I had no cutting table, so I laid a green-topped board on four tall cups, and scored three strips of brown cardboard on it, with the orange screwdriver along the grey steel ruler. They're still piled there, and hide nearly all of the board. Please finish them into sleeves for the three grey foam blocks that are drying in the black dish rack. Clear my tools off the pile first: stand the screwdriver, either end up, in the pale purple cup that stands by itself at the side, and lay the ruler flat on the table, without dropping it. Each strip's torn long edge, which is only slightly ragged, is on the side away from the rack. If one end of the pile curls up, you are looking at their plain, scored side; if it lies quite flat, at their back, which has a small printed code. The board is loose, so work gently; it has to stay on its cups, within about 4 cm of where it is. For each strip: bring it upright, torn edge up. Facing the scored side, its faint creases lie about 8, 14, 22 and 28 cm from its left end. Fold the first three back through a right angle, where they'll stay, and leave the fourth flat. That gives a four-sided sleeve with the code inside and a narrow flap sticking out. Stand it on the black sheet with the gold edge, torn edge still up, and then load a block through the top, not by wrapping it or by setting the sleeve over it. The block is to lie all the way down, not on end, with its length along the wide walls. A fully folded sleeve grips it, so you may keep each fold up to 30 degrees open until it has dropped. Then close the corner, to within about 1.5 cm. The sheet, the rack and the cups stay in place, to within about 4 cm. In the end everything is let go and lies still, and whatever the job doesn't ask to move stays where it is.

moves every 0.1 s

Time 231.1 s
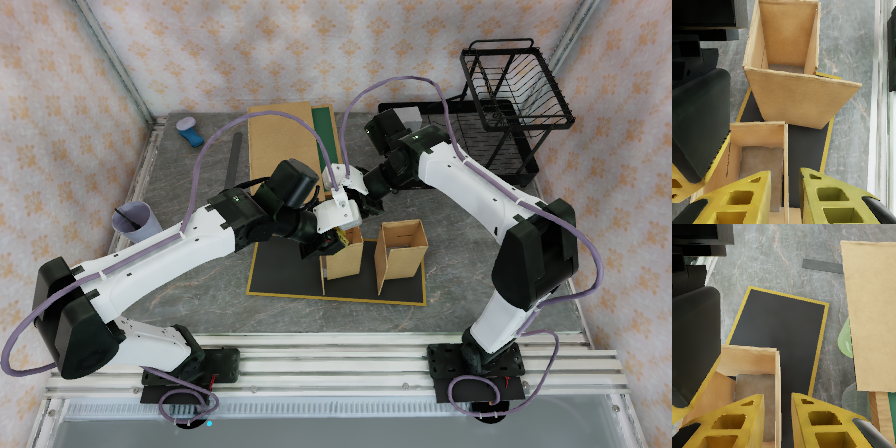C561 R499664348428568485480501598017 L505663333569571513521498402017

R526478507501500498500 L468482515499489495505
R528484506 L467487515499488495500
R535487505501498498511 L462493519498485495506
R539490504501498498511 L462499518496485495506
R543490507501498498506 L461501517495485494500
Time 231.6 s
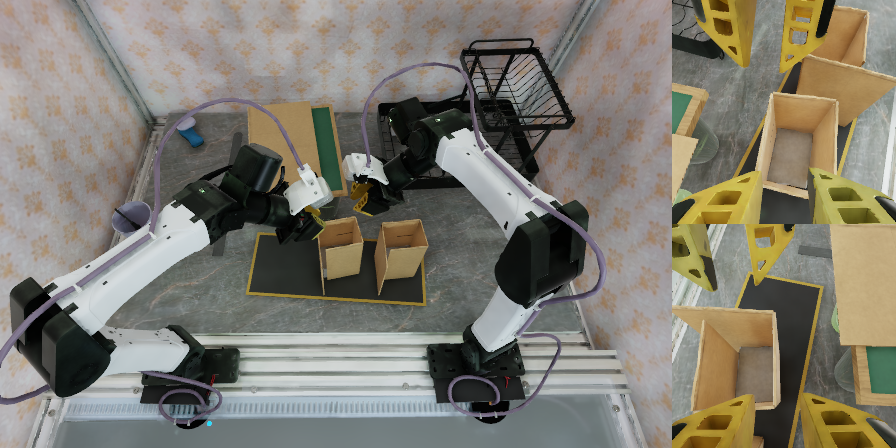C561 R511661352430571486482502598027 L492659342570568524536495407026

R545489508502498499506 L460498519496485492507
R544489506502497499506 L462495518497485491506
R544492505501496499500 L464494518498486491500
R530494501499496500500 L465493519499486491506
R516496498499496500500 L465493520499486491506
